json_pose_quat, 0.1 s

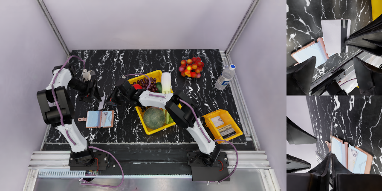R 302 233 83, 31 77 -56, -6 -57 -82, 2. L 301 295 105, 5 -56 -82, -13 -82 55, 71. Camera -172 14 963, 50 1 -86, 0 -100 -1
{"right": {"position": [0.302, 0.233, 0.083], "rotation": [0.452, -0.877, 0.098, -0.127], "gripper": 0.002}, "left": {"position": [0.301, 0.295, 0.105], "rotation": [0.293, 0.953, -0.054, 0.045], "gripper": 0.071}}

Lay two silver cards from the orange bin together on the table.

{"right": {"position": [0.324, 0.232, 0.098], "rotation": [0.451, -0.872, 0.126, -0.141], "gripper": 0.000}, "left": {"position": [0.308, 0.288, 0.111], "rotation": [0.305, 0.949, -0.055, 0.060], "gripper": 0.072}}
